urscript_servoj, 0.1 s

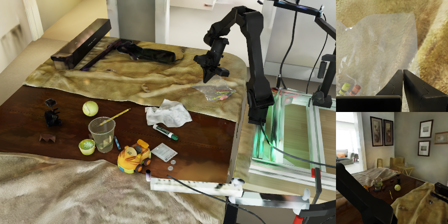R joints -53 118 74 -54 -22 -107, 249 -227 52, 22 33 -92, 79 -61 -3, 0. Camera 53 1079 900, 22 -76 -62, -96 -28 0
servoj([-0.9323, 2.0643, 1.2907, -0.9364, -0.3853, -1.8645])
rq_move(254)

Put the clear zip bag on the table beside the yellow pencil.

servoj([-0.8935, 1.9603, 1.2709, -0.9489, -0.4011, -1.6797])
rq_move(255)
